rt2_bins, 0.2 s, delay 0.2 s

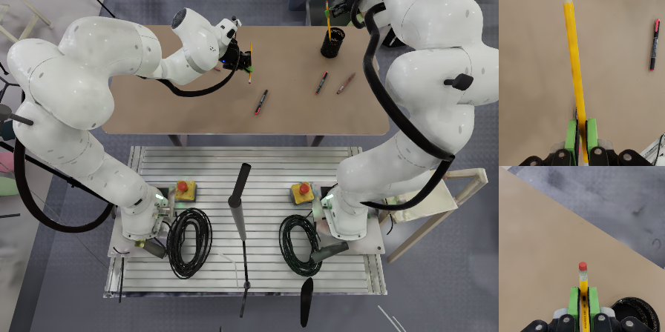R 664 -329 232, 52 48 -71, 65 -76 -3, 6. L 472 -16 137, 16 -59 -79, -15 -81 57, 6. Camera -254 -18 960, 36 0 -93, 0 -100 0

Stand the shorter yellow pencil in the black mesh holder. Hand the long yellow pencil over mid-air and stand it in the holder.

0 132 125 129 130 124 129 254 129 124 131 127 127 128 255
